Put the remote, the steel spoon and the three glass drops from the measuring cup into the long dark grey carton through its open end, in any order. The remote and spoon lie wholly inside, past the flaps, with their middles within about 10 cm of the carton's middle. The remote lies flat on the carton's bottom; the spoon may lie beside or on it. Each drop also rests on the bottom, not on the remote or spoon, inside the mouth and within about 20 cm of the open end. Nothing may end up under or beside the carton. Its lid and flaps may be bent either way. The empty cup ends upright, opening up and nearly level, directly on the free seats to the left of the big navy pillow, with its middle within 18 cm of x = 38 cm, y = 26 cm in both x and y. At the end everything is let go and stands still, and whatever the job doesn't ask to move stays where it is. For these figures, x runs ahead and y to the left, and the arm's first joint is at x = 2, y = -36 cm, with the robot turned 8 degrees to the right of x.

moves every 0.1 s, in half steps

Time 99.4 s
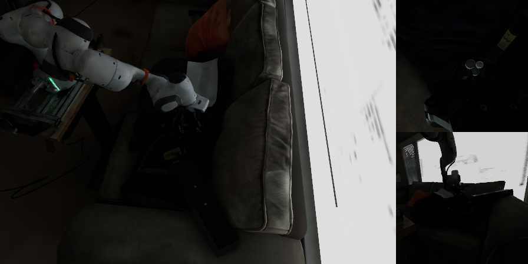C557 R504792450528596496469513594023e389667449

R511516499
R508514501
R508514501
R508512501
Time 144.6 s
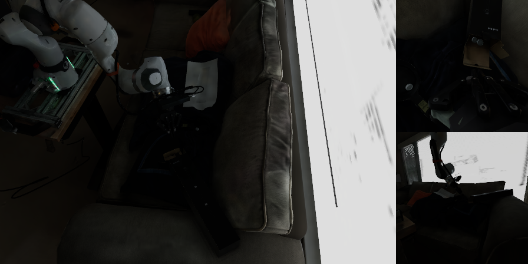C557 R471774426520577439417479447009e385634465

R562506559534472537500
R566514561535468533500
R572522563538464526500
R572524561540460518500
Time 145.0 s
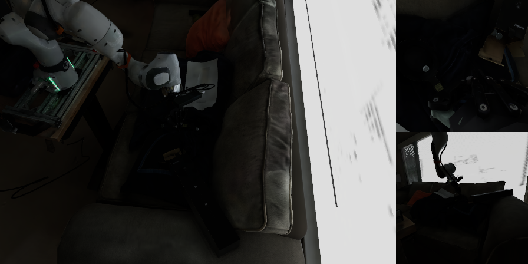C557 R479775436510589455431473433009e387638463

R572526556542456506500
R572524554542456495500
R557514537532466492500
R552510533529470489500
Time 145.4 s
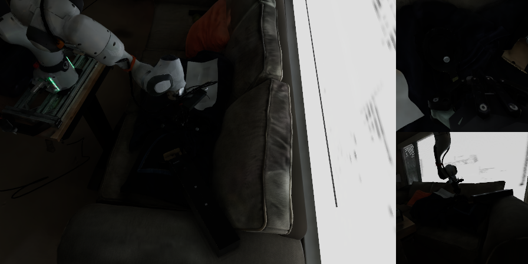C557 R484779442514595470444483419009e386643458

R552504533527470488500
R553500535528470486500
R546494526521478488500
R543494521519482488500
